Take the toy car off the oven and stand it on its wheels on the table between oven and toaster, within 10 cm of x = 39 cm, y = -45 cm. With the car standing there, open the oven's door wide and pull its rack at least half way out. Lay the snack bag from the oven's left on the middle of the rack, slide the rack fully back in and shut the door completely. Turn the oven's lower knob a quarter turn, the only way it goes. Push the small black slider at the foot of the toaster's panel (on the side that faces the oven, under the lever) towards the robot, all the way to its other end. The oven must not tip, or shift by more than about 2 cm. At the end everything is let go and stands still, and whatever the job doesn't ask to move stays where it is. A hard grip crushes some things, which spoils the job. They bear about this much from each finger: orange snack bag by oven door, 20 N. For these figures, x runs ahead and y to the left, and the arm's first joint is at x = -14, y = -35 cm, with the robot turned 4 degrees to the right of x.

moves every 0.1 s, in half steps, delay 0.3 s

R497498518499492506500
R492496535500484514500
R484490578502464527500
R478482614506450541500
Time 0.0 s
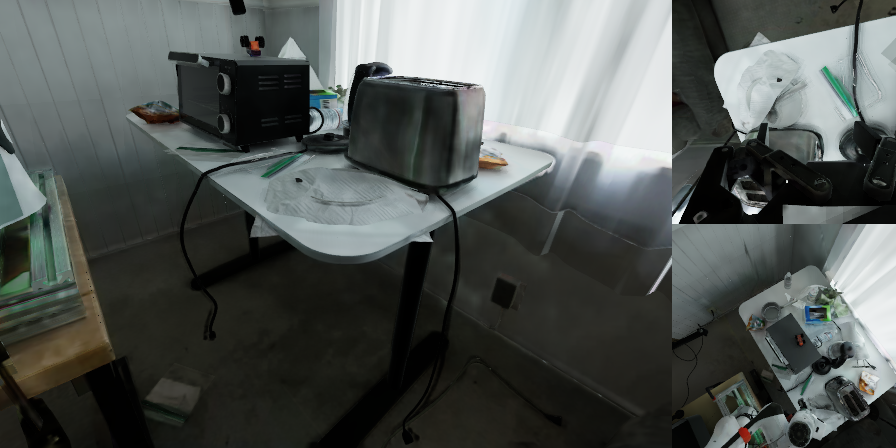C529 R464487404525596487452524584087e352393348

R475476646513434549500
R476474666518424553500
R476480676528418551500
R478486681537416546500
R480496679551416538500
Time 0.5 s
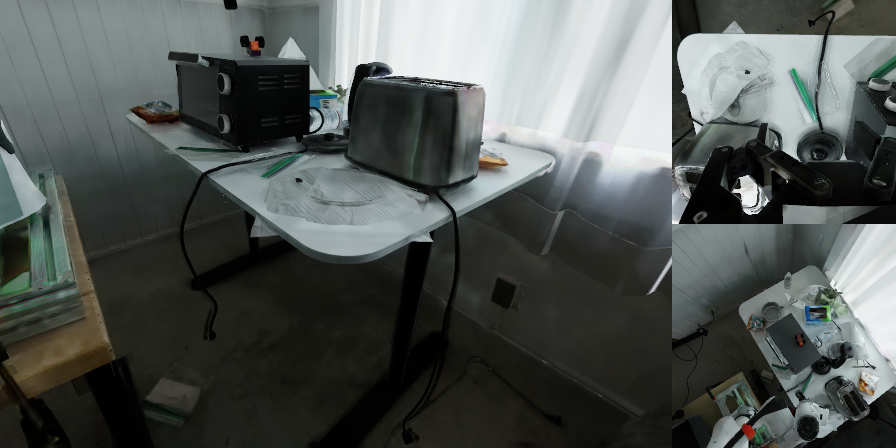C529 R458485423509600498425508566087e362391351

R478500679560416532500
R479508675570420519500
R481512673579426510500
R485520672586434495500
R488524668591440486500
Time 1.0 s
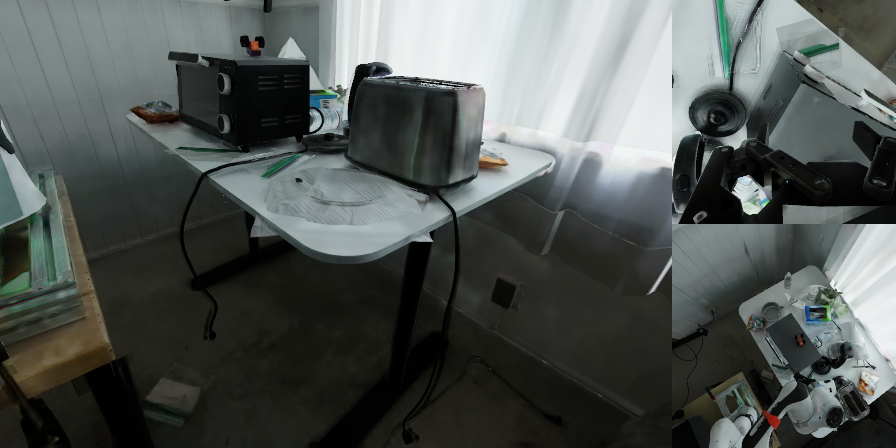C529 R451485456478594527405473516087e379389361

R491524650585452477500
R495522637579460472500
R500514605563472473500
R506508580548482475500
R510500550529490482500
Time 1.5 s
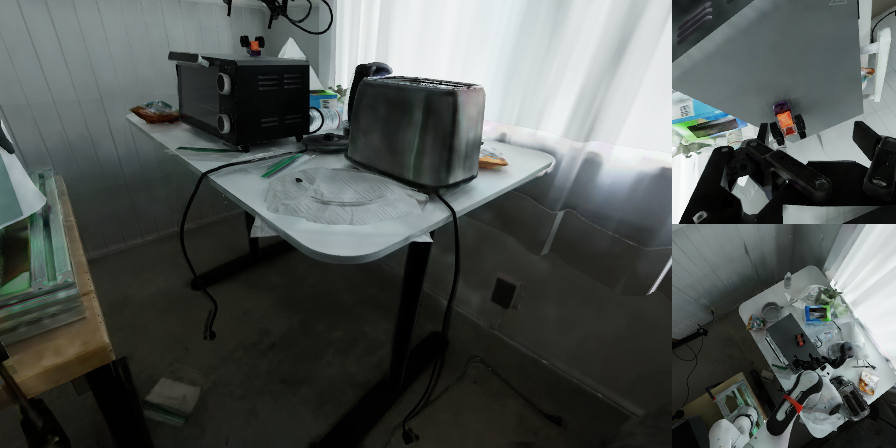C529 R445489486465570563407482468087e388391372

R511492532516494488500
R511488520509498491500
R510486516507500493500
R508490513507500495500
R506492511505500497500
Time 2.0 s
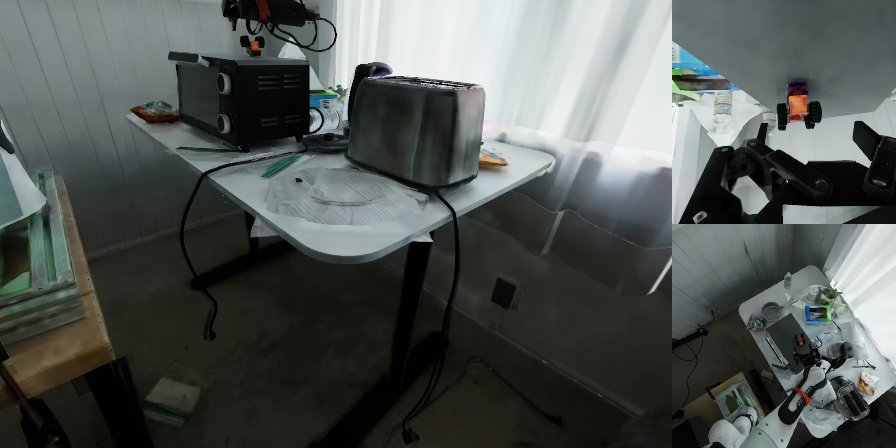C529 R444492494465560572409496459087e391393378

R505494509
R505496507
R503500505
hold
hold
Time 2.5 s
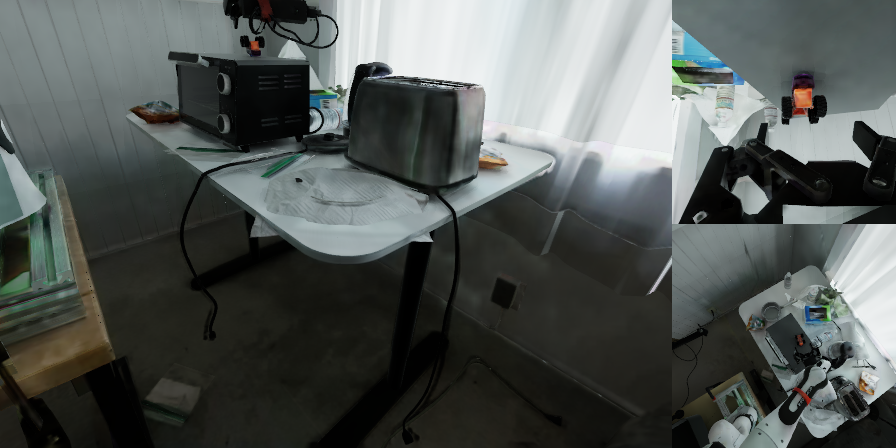C529 R445490495466559573409499459087e392393378

hold
hold
hold
hold
hold
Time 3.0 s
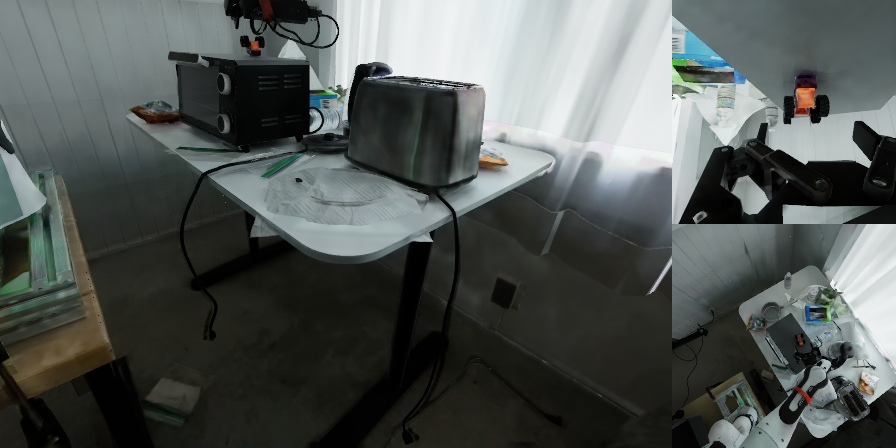C529 R446491496466559574409499459087e392393379

R492510515508500503500
R485522528517500507500
R474538547525500510500
R465552557528498515500
R465546555522496512500
R470536550517496509500
R482514536509496506460
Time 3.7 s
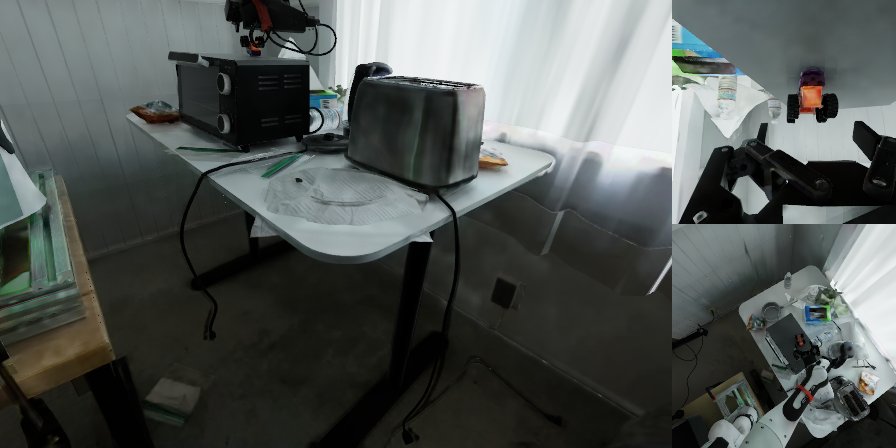C529 R443494502466550580408501460087e394395383

R491496521508496503460
R494488509506496503460
R498486502504496503460
R496490499504496503465
R494492497504496503474
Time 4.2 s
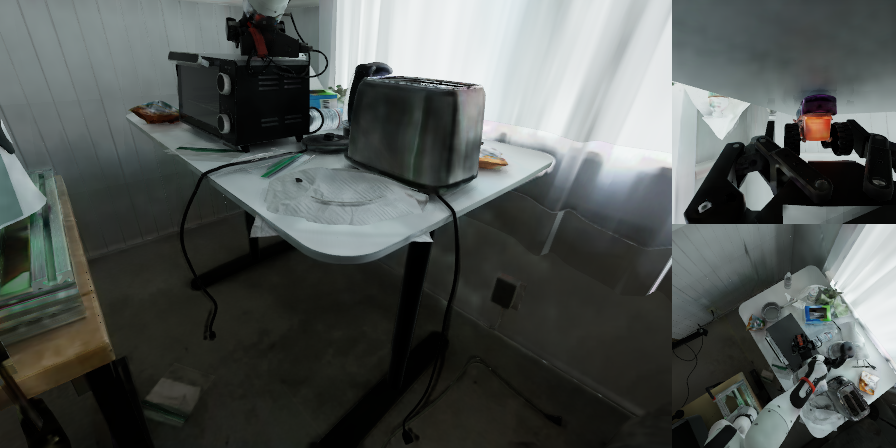C529 R440500508464544582408500460070e397398389

R497494495502498502476
R501496496502498502476
R503498494502500502476
R503498496
hold
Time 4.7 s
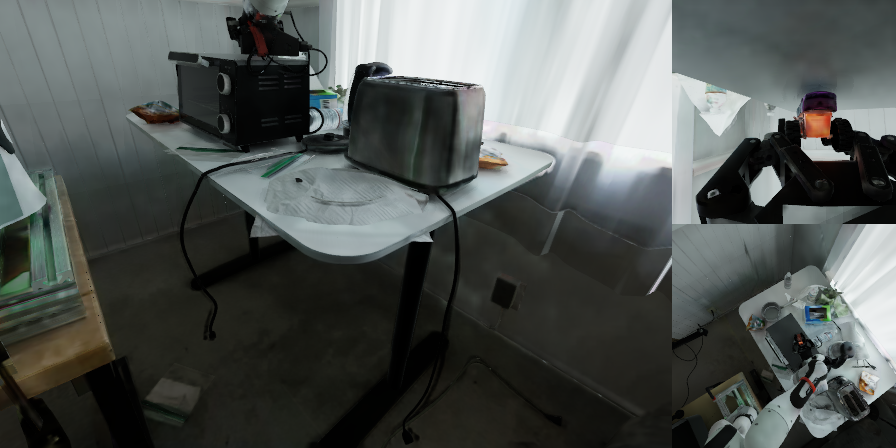C529 R439499508463543582409500459053e397398389

hold
hold
hold
hold
hold
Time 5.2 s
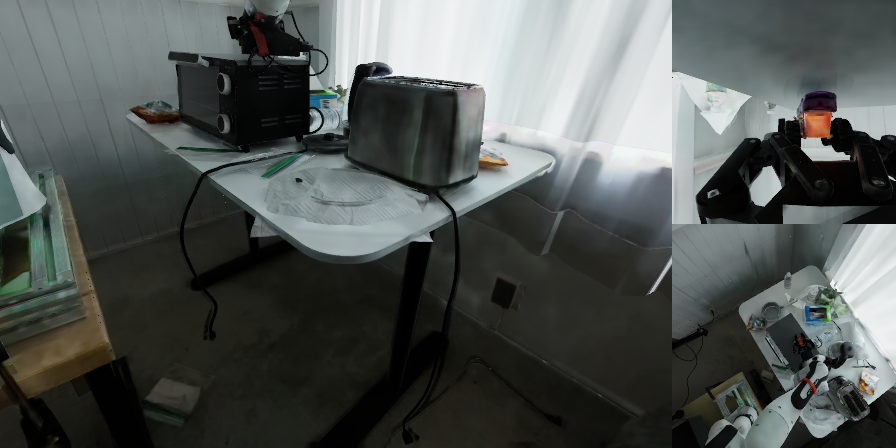C529 R440498508462542583409500459053e397398389

hold
R498482500
R498462500
R504424488494508509490
R510390477491516519490
R522402449481534542490
R533430420474550561490
R540470397470562574490
R540496387469568582490
R540502387474570587490
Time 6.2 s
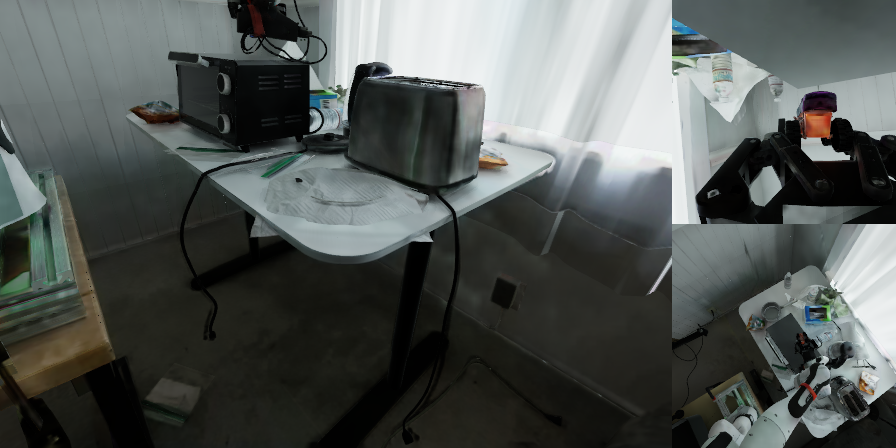C529 R444485506466539586406483471053e394395382

R537500390478572590490
R539496393481572592490
R539494395483572593490
R539494395489572593490
R539494395491572594490
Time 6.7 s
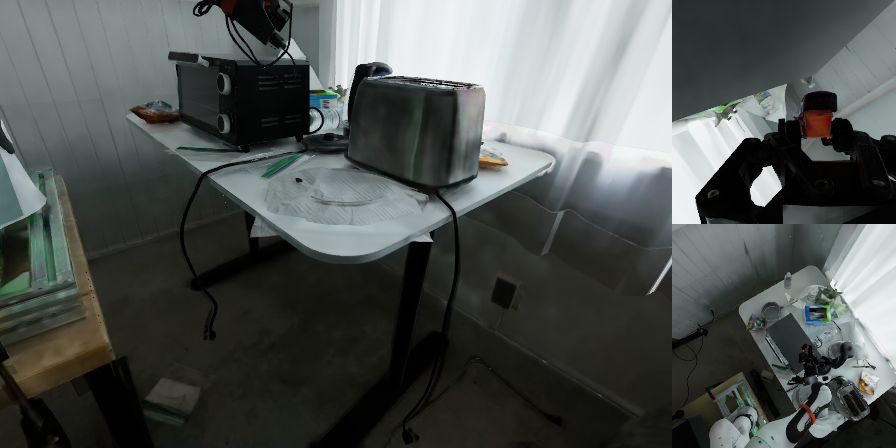C529 R453486489480539590421439509053e389391373

R539494395497572595490
R539494395499572595490
R539494395503570596490
R539494395507570596490
R539494395511570595490
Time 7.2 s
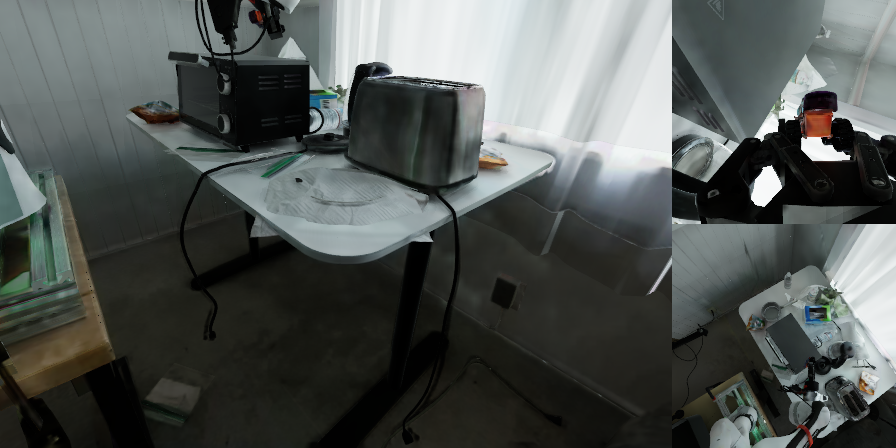C529 R463487470500538593485408537053e384390363

R539496395515570596490
R536514400520570594490
R533530406524572593490
R529564416528572591490
R526594423532574590490
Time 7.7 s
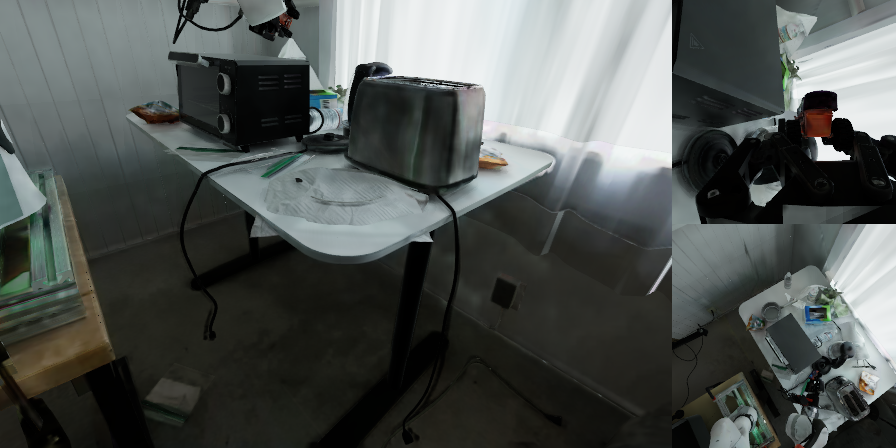C529 R473488453518536592551417523053e380389357

R525628433537574587490
R525654441539574585490
R524672447544570582490
R528684450546568578490
R525692459539554561490
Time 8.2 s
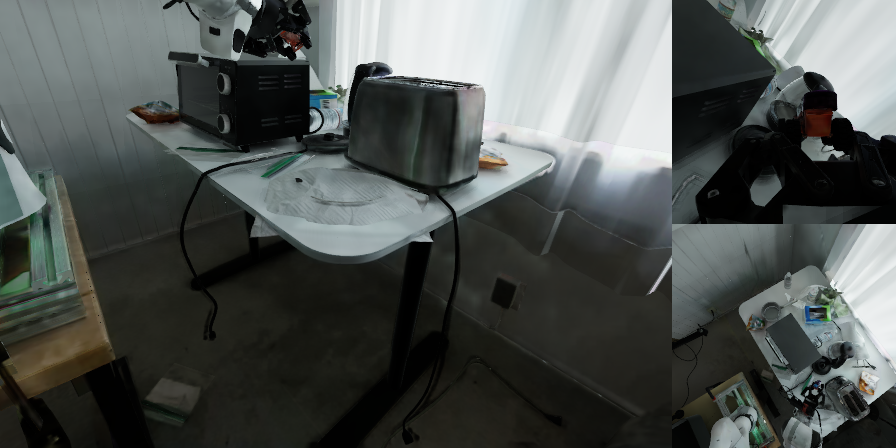C529 R479502439542531585586455474053e386390360

R519698469531540547490
R511686481517524531490
R509670493509512522490
R508632503506504515490
R507600509504502513490
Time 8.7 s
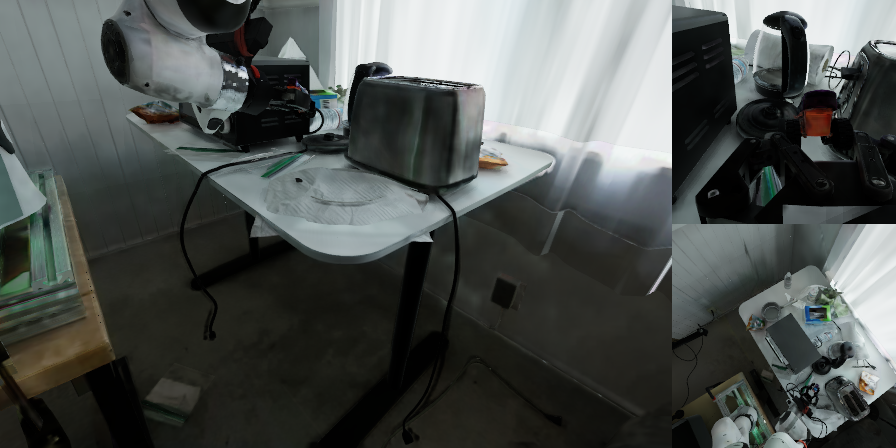C529 R482533431559529575580493440053e406399379

R507562509504502511523
R505532507505502509523e525524506
R503512507505502509523e513508496
R501504504505502509515
R498502502505502509507
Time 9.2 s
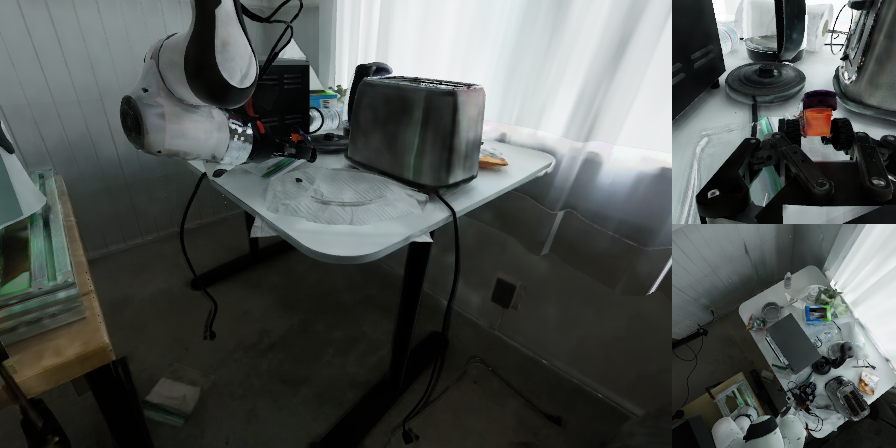C529 R483550431559531575579496439060e420412392

R493504503505500509500
R493504505503500509500
R493504503501500506500
R496504501
hold
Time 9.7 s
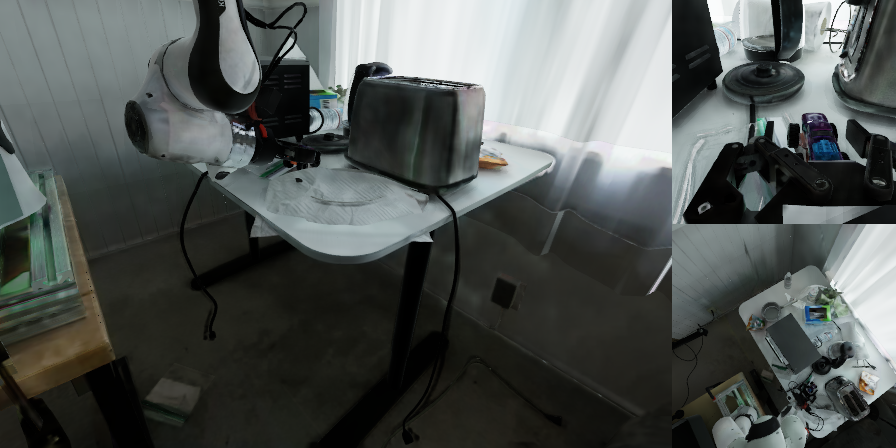C529 R483551432560530574578499438076e421413392

hold
hold
hold
hold
R498496502
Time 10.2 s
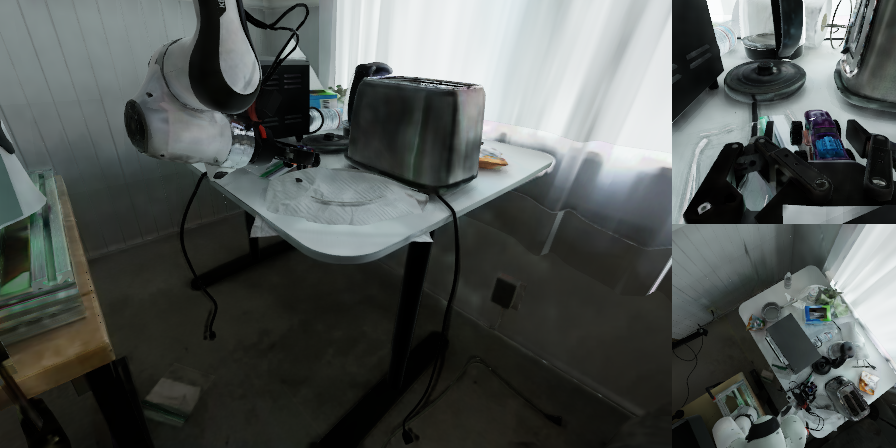C529 R483551432559531574578500438076e421413392

R498496502
R498496500
R498496500
R500496500
hold
hold
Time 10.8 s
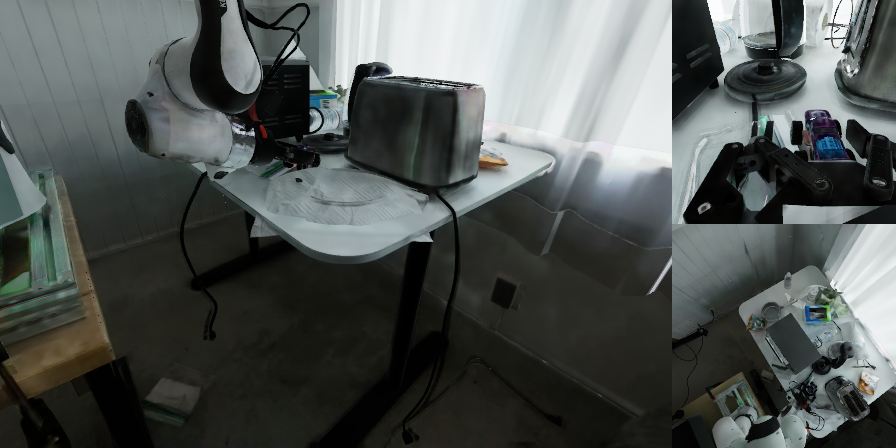C529 R483551432559532574578500438076e421413391

R493480493
R490462488
R477418478494496499500
R468378469488492496500
R454340471463472488500
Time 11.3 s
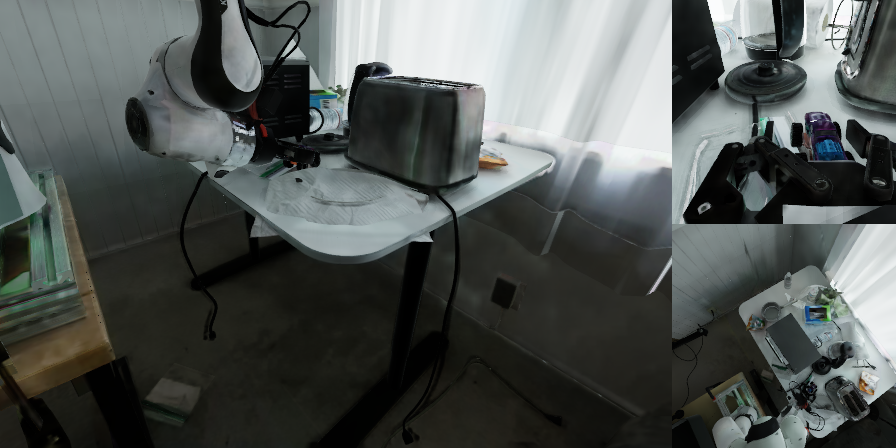C529 R483550432558532575579500438076e418409388

R439314478440454481500
R426308492426438468500
R418308507420428457500e276436325
R409336522421420447500
R404372533426416444500
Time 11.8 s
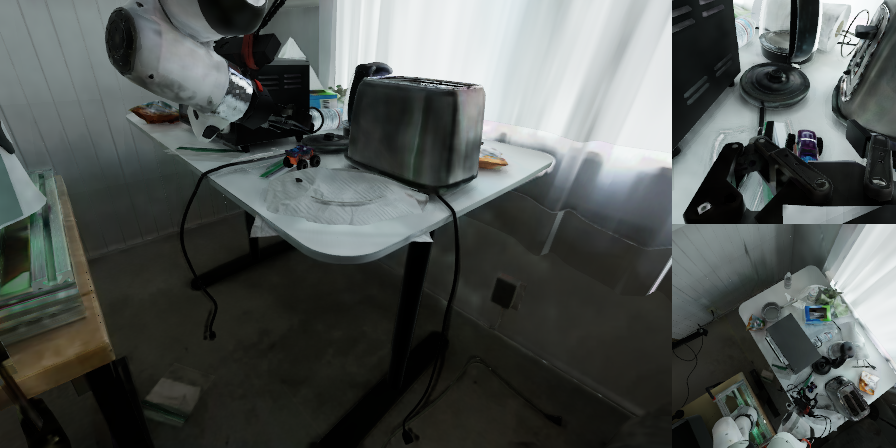C529 R478530427545551573589483457076e399396372

R400412543429412446500
R397442549429410448500
R395458550431404451500
R391462550429396452500e381520485
R390462545428388454500e371526496
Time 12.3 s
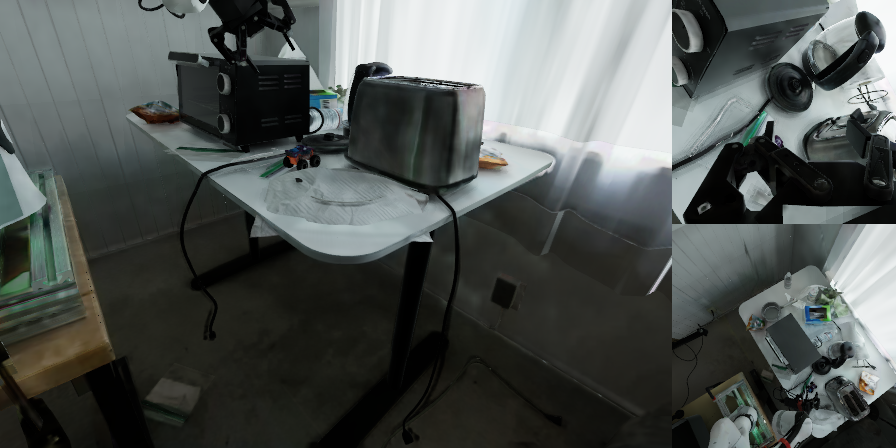C529 R467502430533572561580444523076e368390350

R387462537424382458500e374528503
R386464527424380466500e397528500
R396464520429384473500
R403466525436384482500
R410468532439382486500
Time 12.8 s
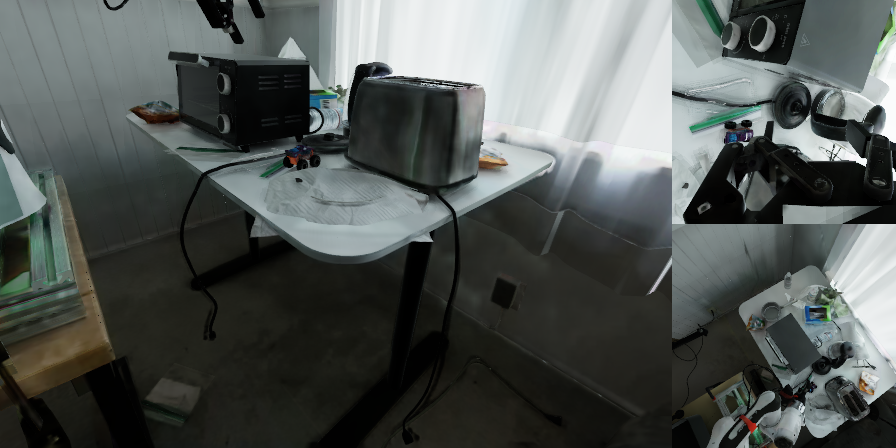C529 R453492440526586544523450584076e352393347

R408482546442378493494
R401494561446376498494
R392514580451374502489
R390530592453372505494
R387546604456372509486
